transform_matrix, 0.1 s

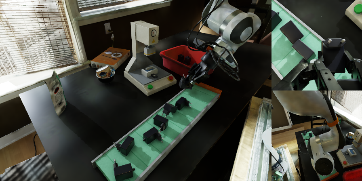R 381 -121 124, 46 46 -76, 59 -80 -13, 39. Camera 191 502 535, 51 -63 -59, -80 -60 -4
matrix: 0.665 0.591 0.456 0.381 0.391 -0.796 0.462 -0.121 0.636 -0.129 -0.760 0.124; gripper: 0.039

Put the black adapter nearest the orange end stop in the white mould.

matrix: 0.601 0.773 0.202 0.395 0.526 -0.573 0.628 -0.094 0.601 -0.272 -0.751 0.158; gripper: 0.000
